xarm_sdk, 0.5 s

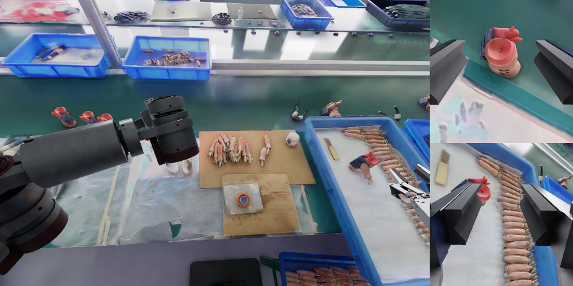R 353 -403 167, 77 -40 -49, -5 -81 58, 35. L 621 292 69, 56 33 -76, 50 -86 0, 60. Camera 205 115 563, 53 -6 -85, -5 -100 4
right.set_servo_cartesian([352.5, -403.3, 167.4, 129.9, -40.3, 33.9])
right.set_gripper_position(360)
left.set_servo_cartesian([621.3, 292.4, 68.8, -179.9, -40.2, 30.1])
left.set_gripper_position(620)

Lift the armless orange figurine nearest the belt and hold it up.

right.set_gripper_position(374)
left.set_servo_cartesian([621.3, 292.9, 53.1, -179.7, -40.1, 29.9])
left.set_gripper_position(614)
